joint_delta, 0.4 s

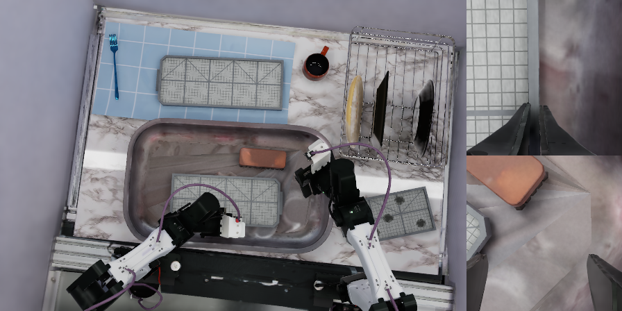R joints 21 78 54 -18 -18 -11, 322 -128 140, 53 54 -65, 66 -75 -8, 64. L joints -45 68 28 -14 29 32, 143 84 43, 4 -69 -72, -100 -8 2, 7. Camera 148 55 1505, 14 2 -99, 13 -99 0

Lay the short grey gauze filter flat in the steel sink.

R457390449454736717490 L521451742209512522493
